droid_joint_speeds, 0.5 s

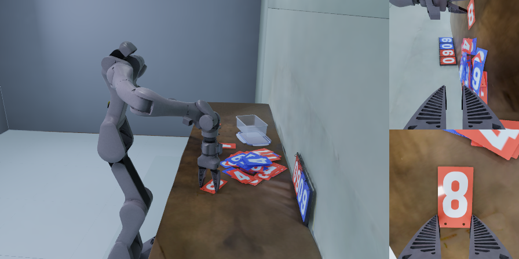R joints 4 -67 -92 -108 20 -64 55, 459 -337 15, 0 0 -100, 90 -44 0, 73. L joints 104 40 -2 -126 58 -16 -8, 481 94 145, 78 -59 -21, -17 13 -98, 37. Camera 535 -1768 830, -9 93 -34, 99 10 0

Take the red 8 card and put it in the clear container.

[0.08, 0.02, 0.00, -0.06, -0.01, -0.09, 0.07, 0.42, 0.00, 0.00, 0.00, 0.00, 0.00, 0.00, 0.00, 0.70]
